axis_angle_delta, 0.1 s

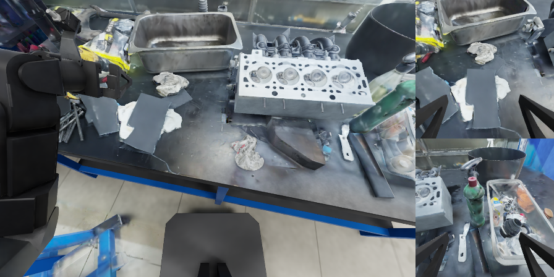R 382 -539 240, 87 -32 -38, -35 -94 0, 99. L 540 266 258, 74 -20 -65, -26 -97 0, 99. Base. Camera 219 24 515, 50 0 -87, 0 -100 -1

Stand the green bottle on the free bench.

right position: 0.7 0.1 0.8; rotation: -0.64 -0.74 0.21 4.3; gripper: 10.0
left rotation: 0.16 0.85 0.50 0.1
base: 0.0 0.0 0.0
